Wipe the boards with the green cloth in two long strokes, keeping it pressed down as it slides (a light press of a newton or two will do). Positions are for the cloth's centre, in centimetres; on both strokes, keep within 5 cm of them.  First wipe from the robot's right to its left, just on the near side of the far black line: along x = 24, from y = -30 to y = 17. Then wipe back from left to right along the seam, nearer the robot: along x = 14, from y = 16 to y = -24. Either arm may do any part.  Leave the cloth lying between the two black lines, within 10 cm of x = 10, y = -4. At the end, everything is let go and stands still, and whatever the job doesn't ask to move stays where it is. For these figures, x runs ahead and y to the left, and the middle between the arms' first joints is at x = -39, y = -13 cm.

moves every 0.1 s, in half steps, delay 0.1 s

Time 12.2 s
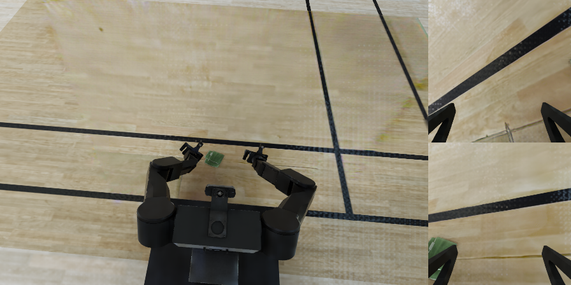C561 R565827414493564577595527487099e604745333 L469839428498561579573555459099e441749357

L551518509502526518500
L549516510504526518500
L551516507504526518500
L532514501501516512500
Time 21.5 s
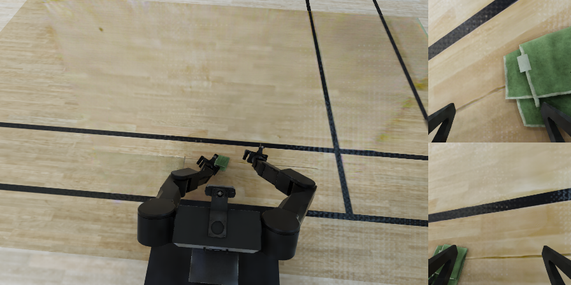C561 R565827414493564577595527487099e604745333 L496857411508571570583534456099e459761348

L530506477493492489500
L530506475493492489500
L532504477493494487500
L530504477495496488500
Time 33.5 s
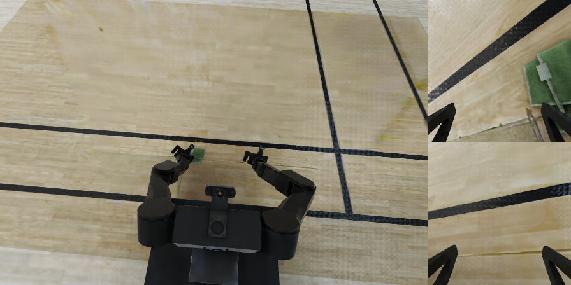C561 R566829412493564576595527486099e604746332 L451848428488564576575556464099e440754353

R501484510 L505506493
R501492506 L505506493
L503506494
L504504496
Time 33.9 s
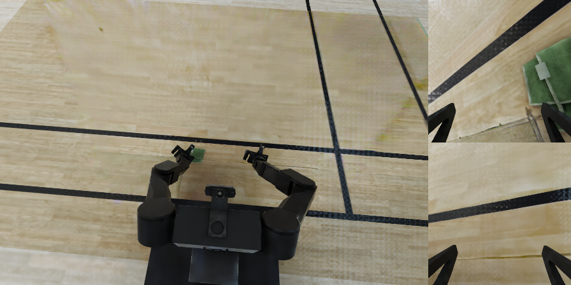C561 R566827414493564577595527486099e604745332 L451849427489564576574557463099e440754353

L504502498
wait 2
L504502500
L506504499
L508506497
L504506496
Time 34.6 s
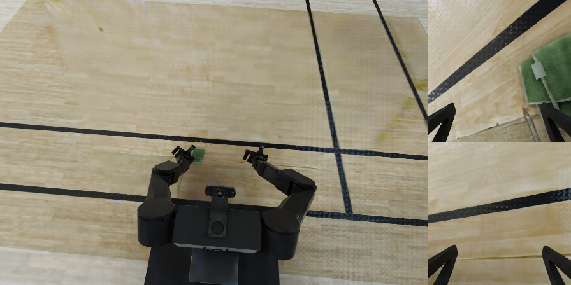C561 R566827414493563577595527486099e604745332 L452849427490564576574556462099e440755353

L496506496
L491506495498498502500
L491506495
L495506494
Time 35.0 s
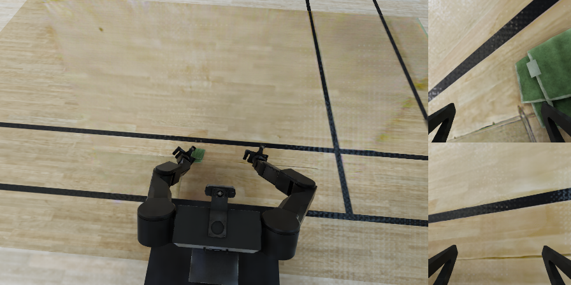C561 R566827414493563577595527486099e604745332 L453850426490564576573556462099e441755352

L495508492
L495508492
L495506494498500500500
L493504495
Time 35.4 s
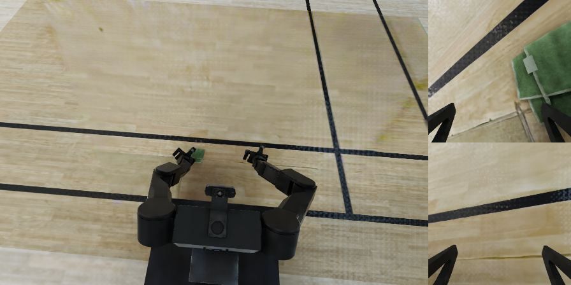C561 R566827414493563577595527486099e604745332 L453852424490565575573556461099e441756352

L493504495
L493506495
L493508495
L492508497
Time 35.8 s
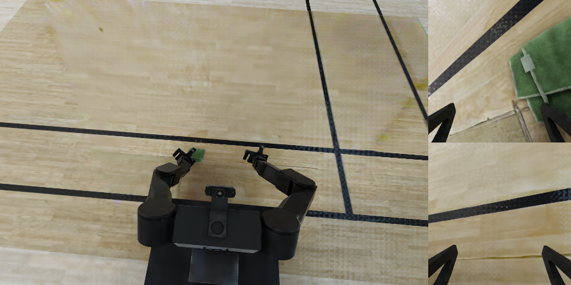C561 R566827414493563577595527486099e604745332 L453853424490565575573556461099e441756351

L492506499
L492504499
L492504497
L492504499
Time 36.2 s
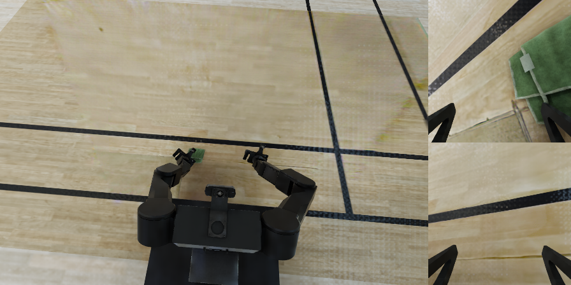C561 R566827414493563577595527486099e604745332 L453853424490565575573556461099e442757351

L492504499
L494502499
L496502498
L496502496
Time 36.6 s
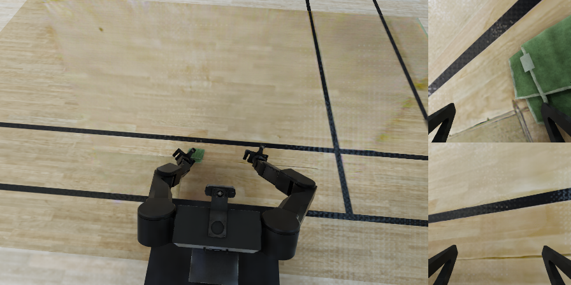C561 R566827414493563577595527486099e604745332 L452853424490565575573556461099e442757351

L496502496
hold
L504502498
L502502498
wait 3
L508502497498500500500
L514502497498500498500
L530502495497500494500
L544504494499500492500
L571506489499500488500
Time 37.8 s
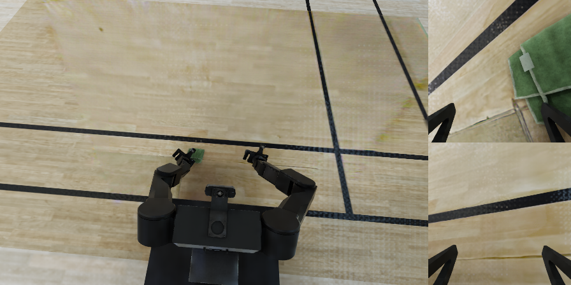C561 R566827414493563577595527486099e604745332 L453854423489566575574556462099e443757351

L595506483497502484500
L579506485497504486500
L577508481497504486500
L578508477497502486500
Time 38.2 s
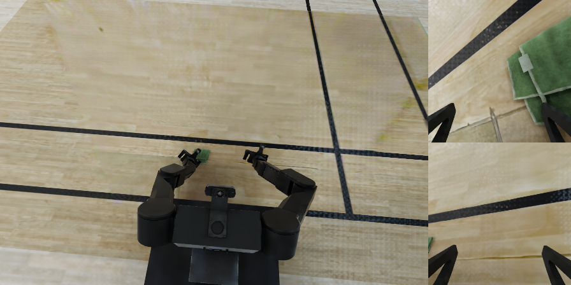C561 R566827414493563577595527486099e604745332 L463854422493567574577551461099e447758351

L570506479497502488500
L586508474495506486500
L590508470495504484500
L570506473495502486500
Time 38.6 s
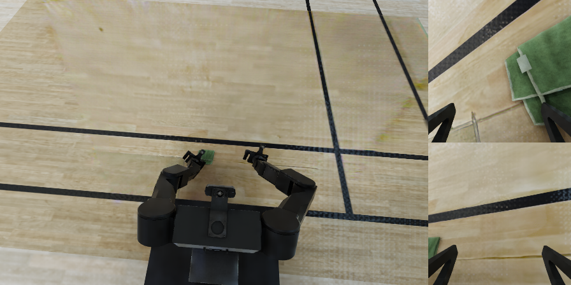C561 R566827414493563577595527486099e604745332 L473855419497568574580546461099e450759350

L579508469493504487500
L583508464493504487500
L568506472495504488500
L579508465495504486500
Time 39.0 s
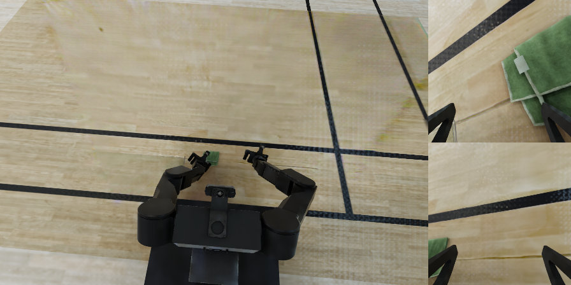C561 R566827414493563577595527486099e604745332 L483855416502569572582540459099e453760349

L573508465495502486500
L569508466495502488500
L567508464493504489500
L557508467493504489500
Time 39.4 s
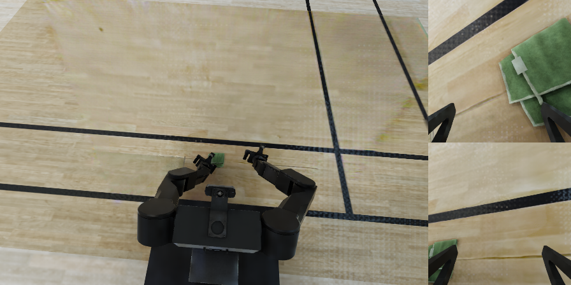C561 R566827414493563577595527486099e604745332 L492856412506570571584535458099e456761348

L549508469493502491500
L545508470493502493500
L546506472495502492500
L540504474495502492500
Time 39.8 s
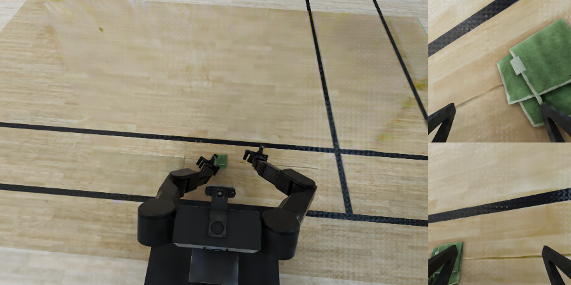C561 R566827414493563577595527486099e604745332 L496857409508571570585532457099e457761347

L530504481495502494500
L528504481495502494500
L528504481497502494500
L534504479495502494500
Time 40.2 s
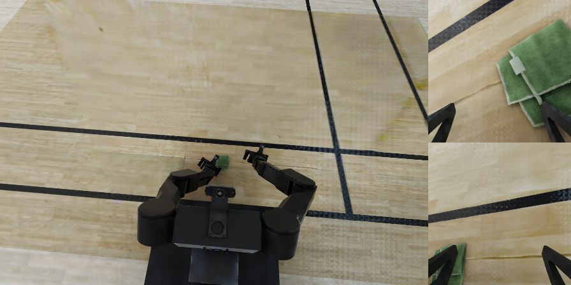C561 R566827414493563577595527486099e604745332 L498857408509572569585531457099e458762347

L534504479495502494500
L530502479495502494500
L524502482
L519502486
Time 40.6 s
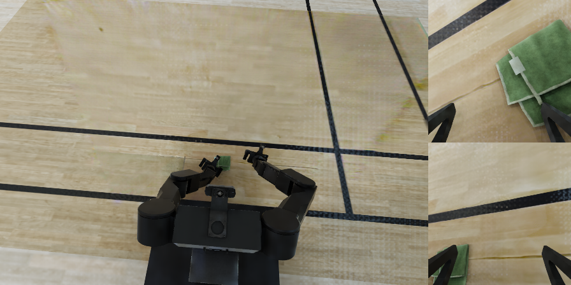C561 R566827414493563577595527486099e604745332 L501857406511572568585529456099e458762347

L511502491
L511502493
L509502493
L510500495
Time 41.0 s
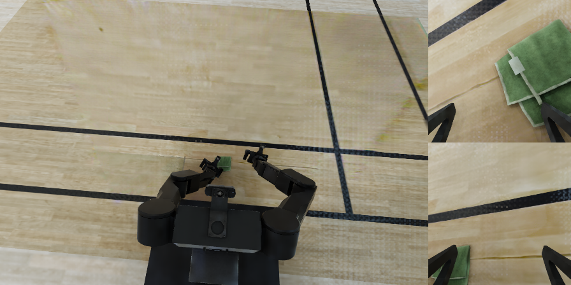C561 R566827414493563577595527486099e604745332 L501857406511573568585528456099e459762347

L508500495
L506500497
L504500498
hold
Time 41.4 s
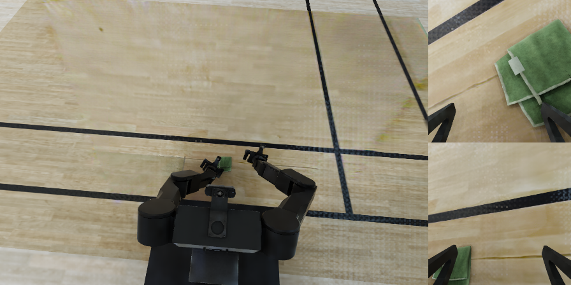C561 R566827414493563577595527486099e604745332 L502857405512573567585527456099e459762346

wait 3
L500498504
L503494508502500500500
L503490514
L506486518504500500500
L504480524
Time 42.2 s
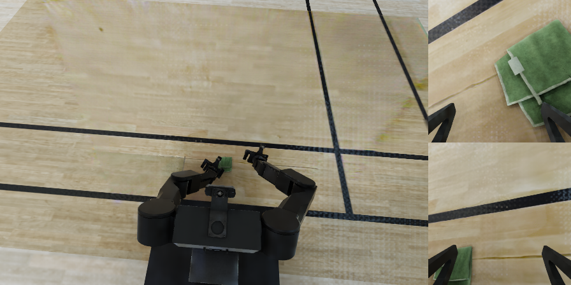C561 R566827414493563577595527486099e604745332 L504857405512573567585527455099e459762346

L505476532506500499500
L508466541508500499500
L510460547510500497500
L511454553512500497500
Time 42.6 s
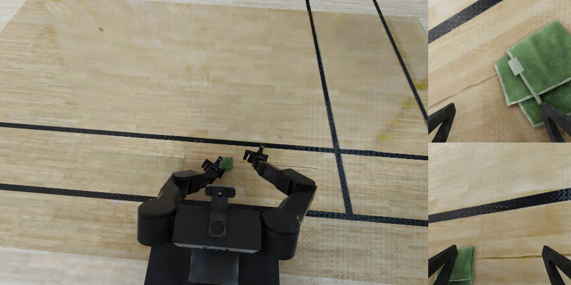C561 R566827414493563577595527486099e604745332 L505856405513573567585526455099e460762347

L507452558512498499500
L505458550510500499500
L504466540508500499500
L497474534508500499500
